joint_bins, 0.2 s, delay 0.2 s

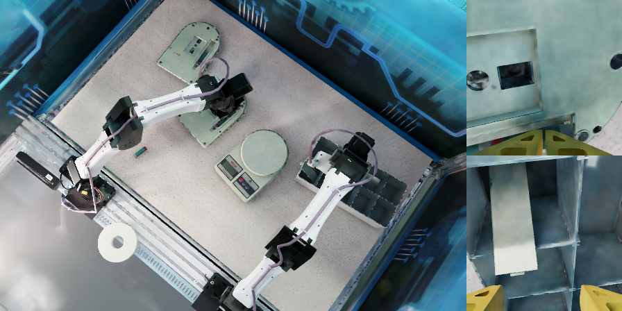R joints 0 135 134 -82 14 -93, 482 -343 125, 12 -23 -96, 99 6 11, 39. L joints -26 136 119 -57 -4 -102, 481 79 56, 28 -5 -96, 93 -22 29, 0. Camera 138 -195 1281, 17 13 -98, 62 -79 0

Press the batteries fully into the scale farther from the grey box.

128 129 129 127 128 127 110 127 128 127 128 128 126 0
